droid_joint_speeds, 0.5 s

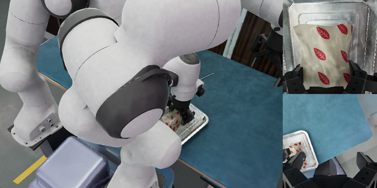R joints -5 -31 -22 -130 -12 101 -38, 338 -469 399, 0 -1 -100, -49 -87 0, 85. L joints -44 27 -14 -121 10 147 -96, 301 -239 47, -1 0 -100, -25 -97 0, 60. Camera -306 -473 909, 55 38 -75, 57 -82 0

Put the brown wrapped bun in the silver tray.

[0.00, 0.00, 0.00, 0.00, 0.00, 0.00, 0.00, 0.00, -0.02, 0.06, 0.02, 0.01, 0.02, 0.04, -0.01, 0.75]
